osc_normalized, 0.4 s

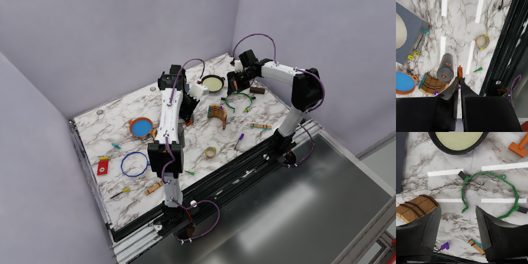R 378 -280 122, 54 19 -82, -1 -97 -23, 68. L 270 71 237, -2 -43 -90, -97 -19 11, 3. Camera -183 311 940, 45 -29 -85, -54 -84 0

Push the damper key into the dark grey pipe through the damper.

[0.193, -0.206, -0.119, -0.081, 0.105, -0.269, -0.62, 0.067, 0.082, -0.071, 0.100, -0.078, -0.268, 1.00]
